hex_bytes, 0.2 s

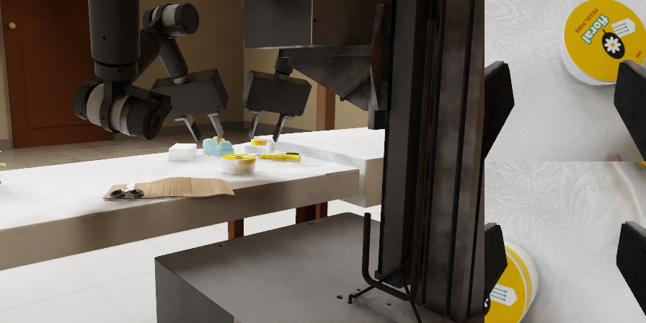R 57 179 1300, -25 93 27, 94 17 29, 59. L -83 161 1198, 32 83 47, 92 -16 -35, 52. Camera 265, 0 19 98, 100 0 0

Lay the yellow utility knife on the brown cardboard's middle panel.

83386A81485082D6EA54A7F87E37FF8317D778E6A8
